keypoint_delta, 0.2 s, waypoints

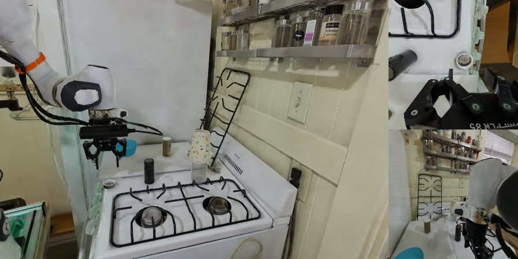R -295 389 683, 0 100 1, -95 0 -31, 63. Camera 496, 2 33 95, 100 -5 0

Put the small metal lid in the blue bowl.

R499501497507501497498501496
